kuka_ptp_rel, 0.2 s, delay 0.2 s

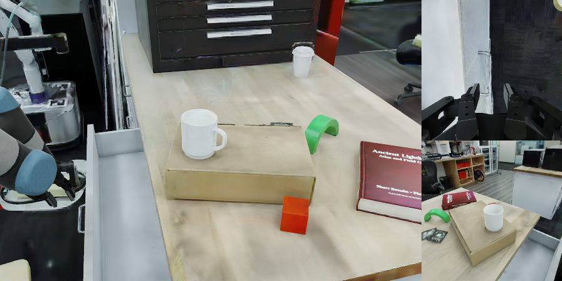R joints -137 -69 125 -160 -98 141, 314 433 -30, 26 6 -96, -96 16 -25, 36. Camera 336 -369 574, 36 77 -53, 91 -42 0

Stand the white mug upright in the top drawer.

PTP_REL {A1 -0.45, A2 -0.88, A3 -2.66, A4 6.48, A5 0.96, A6 0.10}
GRIP(36.1)
